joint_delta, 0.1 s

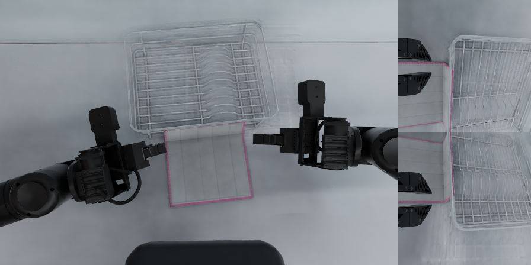R joints -25 -79 37 -131 -135 34 -48, 357 -190 97, 27 35 -90, 9 -94 -34, 21. L joints -36 66 -59 -145 130 6 70, 333 88 99, 34 -30 -89, 8 -94 34, 22. Camera 150 6 854, 29 -4 -96, -2 -100 4

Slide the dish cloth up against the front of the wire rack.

R519484502482517474514501 L513507493493486493493499
